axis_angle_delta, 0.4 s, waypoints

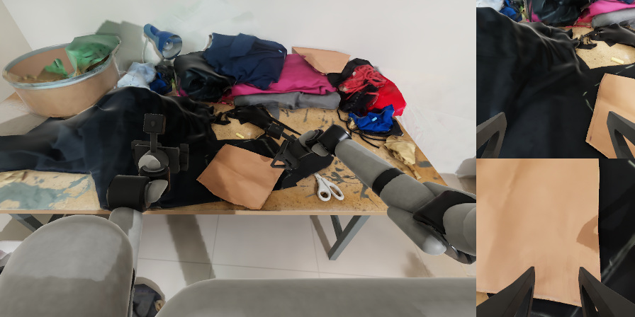R 609 -69 56, 24 55 -80, 91 -41 0, 38. L 536 249 191, 92 -2 -40, -5 -100 -6, 89. Base. Camera 67 59 633, 69 0 -72, 0 -100 0

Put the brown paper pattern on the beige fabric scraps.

right position: 0.0 0.0 0.0; gripper: 3.8
left position: 0.0 0.0 0.0
base: 1.9 0.7 -0.1
